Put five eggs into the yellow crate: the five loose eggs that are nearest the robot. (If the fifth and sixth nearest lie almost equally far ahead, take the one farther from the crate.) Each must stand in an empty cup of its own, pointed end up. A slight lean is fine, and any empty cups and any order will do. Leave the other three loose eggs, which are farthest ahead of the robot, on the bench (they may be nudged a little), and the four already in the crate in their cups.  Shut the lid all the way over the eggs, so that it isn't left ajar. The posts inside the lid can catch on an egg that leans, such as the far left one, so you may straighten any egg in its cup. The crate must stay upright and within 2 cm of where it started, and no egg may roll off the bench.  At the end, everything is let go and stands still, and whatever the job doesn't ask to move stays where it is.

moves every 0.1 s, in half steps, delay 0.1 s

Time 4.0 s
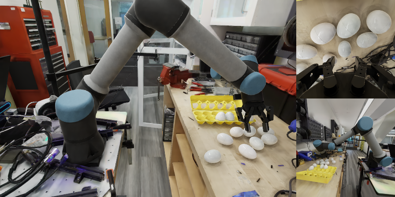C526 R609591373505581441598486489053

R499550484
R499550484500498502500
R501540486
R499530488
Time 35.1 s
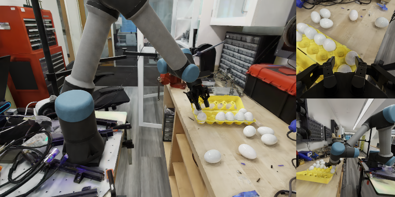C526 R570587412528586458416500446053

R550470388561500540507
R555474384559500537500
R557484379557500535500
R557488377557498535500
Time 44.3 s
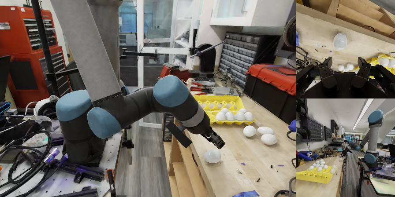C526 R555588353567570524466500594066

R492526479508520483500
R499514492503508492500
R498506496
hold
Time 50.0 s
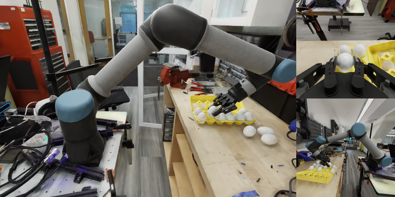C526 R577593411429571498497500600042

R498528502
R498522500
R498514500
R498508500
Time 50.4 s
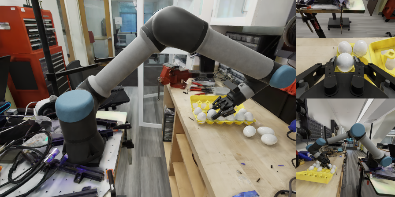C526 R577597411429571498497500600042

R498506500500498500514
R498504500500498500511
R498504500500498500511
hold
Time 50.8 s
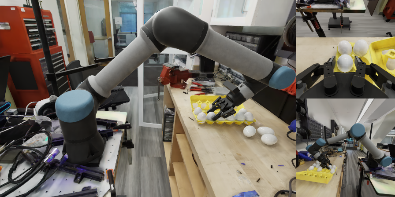C526 R577597411429571497496500600054

hold
hold
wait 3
R504478504500496500500
R507458509500490500500
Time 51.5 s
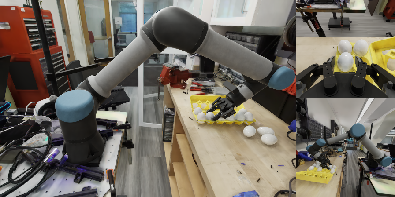C526 R576597411429571497495500600053

R511422531500470498500
R514400549500452496500
R514396572503436494500
R513412579503432494500
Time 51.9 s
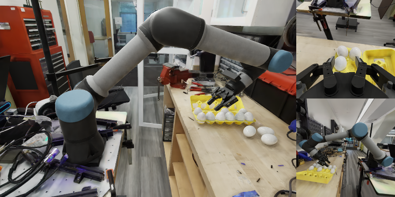C526 R579581419434572479470500595053

R512436593502430496500
R513450602502428496500
R512474608502428496500
R512490608502428496500
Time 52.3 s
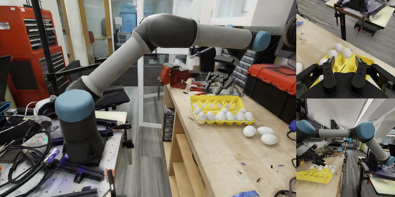C526 R581572437451574454431500572053

R511518603502428498500
R511532601504426498500
R510558587504428498500
R511574579504428498500
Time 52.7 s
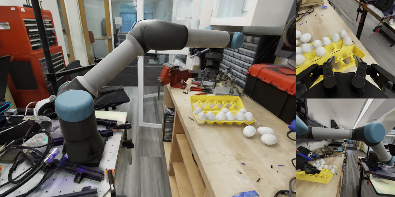C526 R583577455478576438406500534053

R507586553504442498500
R507582535504454498500
R503558508502476498500
R502536500500486500500
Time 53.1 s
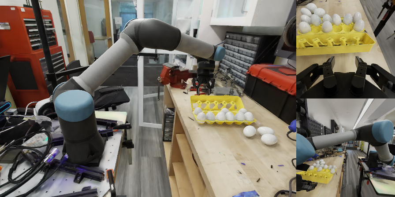C526 R584594462498577436400500503053

R500508496
hold
R502494500
R502494500
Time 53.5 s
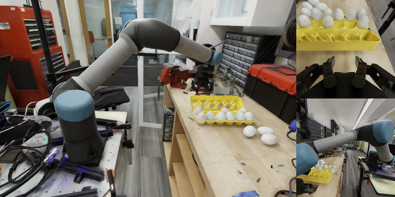C526 R584595462499577436400499501053

R502494500
R502494500
R500496500
R500496500
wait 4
R502520482
R501540466
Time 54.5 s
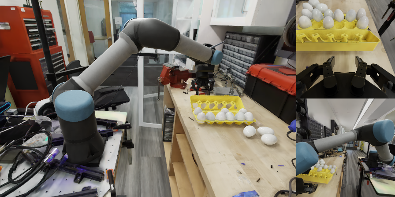C526 R584596462499577436400500501053

R500542460
R499530466
R500496476504500498500
R501470484506500499500
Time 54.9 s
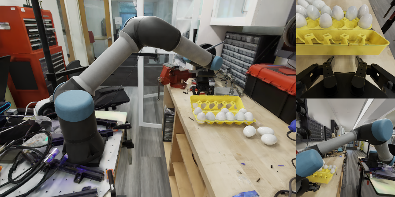C526 R584601455499577436400500501053

R502438482512500499500
R500424474514500501500
R498416454518500502500
R499418442518500500500
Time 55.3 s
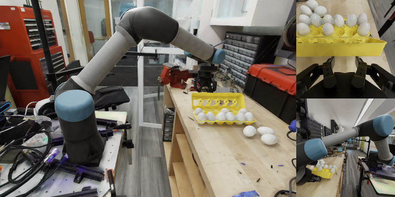C526 R584588451499582443400500501053

R499434424520500500500
R500446414520500500500
R499468403520500500500
R497482401520500500500
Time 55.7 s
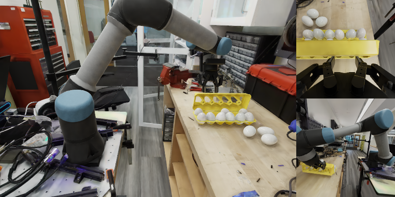C526 R584577436500589454400500501053

R498506407520500500500
R498516415520500502500
R498528432518500502500
R497530442516500501500
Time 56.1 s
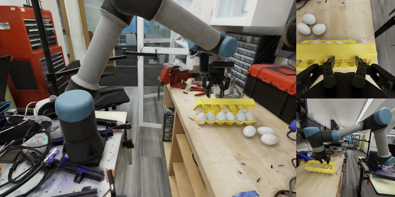C526 R583578421500594465400500501053

R500534454514500499500
R500536460514500499500
R499534470512500501500
R498530476510500501500
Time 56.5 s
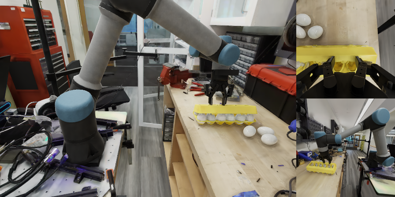C526 R583584414500597474400500501053

R498524482506502501500
R497522484506502501500
R499518488
R499518490506500501500
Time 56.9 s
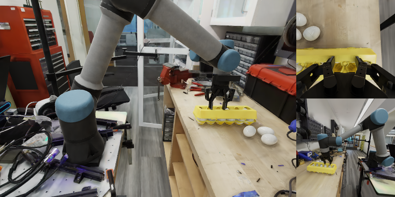C526 R583587411500597478400500502053

R499514494
R497516494
R498510496
R498510496
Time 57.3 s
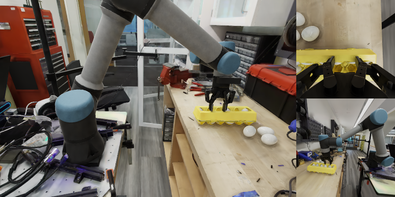C526 R583589410500598479400501501053

R498508498
R498508498
R498506498
R500506500
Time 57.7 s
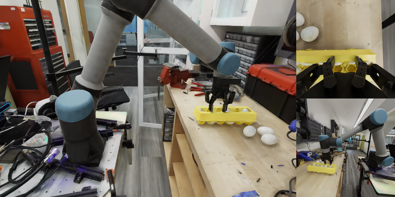C526 R583589410500598479400500502053

R500504500
hold
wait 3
R500484502
R500466502
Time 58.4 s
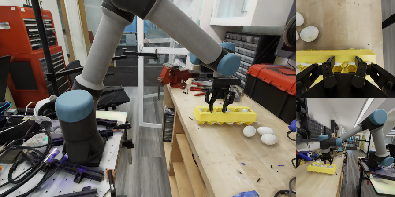C526 R583589410500598479400500502053

R509432515500500500532
R516410528502498500532
R526408543502498498531
R526420549500500498519
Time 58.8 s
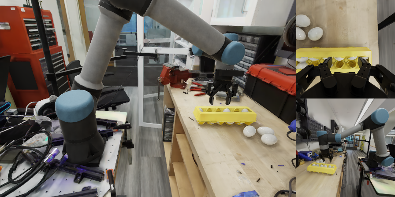C526 R585577413499598480400499501079

R521446538500500498506
R512466523
R505486507
R504492504
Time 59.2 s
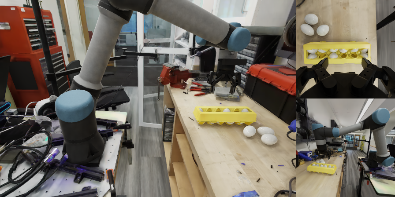C526 R588570418499598480400500501085

R500496502
R500496502
R500496502
R500496502
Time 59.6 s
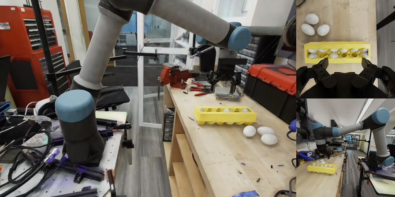C526 R588570419499598480400499501085

hold
hold
hold
hold
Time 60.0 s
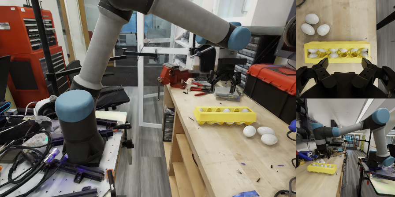C526 R588570419499598480400500501085

hold
hold
hold
hold
